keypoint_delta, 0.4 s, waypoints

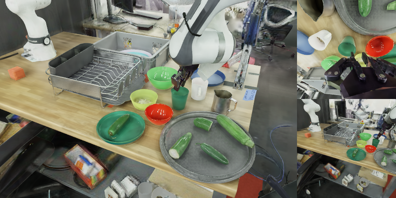R 120 466 781, -15 94 29, -67 12 -74, 31. Camera 602, 0 56 83, 100 0 0

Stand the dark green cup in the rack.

R489557522497500496503499503
